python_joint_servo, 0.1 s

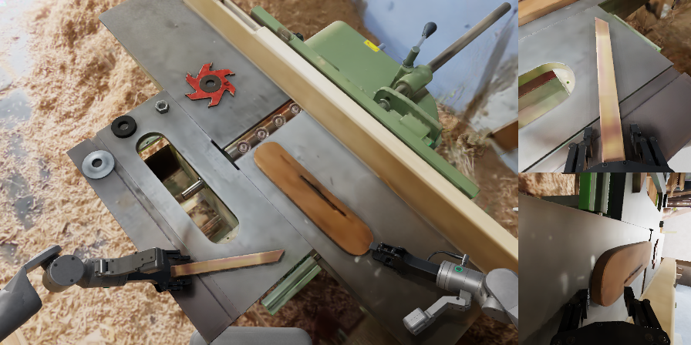R joints 53 93 -88 -99 -39 -40 -20, 364 -290 33, 44 76 -48, 25 41 88, 43. L joints 65 99 -32 -115 -54 -4 -37, 316 157 19, 15 -80 -58, -98 -18 -1, 46. Camera 168 0 878, 42 -1 -91, 2 -100 2
right.servo_j([0.918, 1.622, -1.528, -1.728, -0.679, -0.696, -0.345])
right.gripper.move(0.043)
left.servo_j([1.128, 1.723, -0.555, -2.013, -0.950, -0.068, -0.646])
left.gripper.move(0.046)

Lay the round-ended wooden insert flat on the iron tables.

right.servo_j([0.938, 1.692, -1.509, -1.744, -0.678, -0.743, -0.379])
right.gripper.move(0.061)
left.servo_j([1.125, 1.711, -0.554, -2.019, -0.939, -0.059, -0.647])
left.gripper.move(0.048)
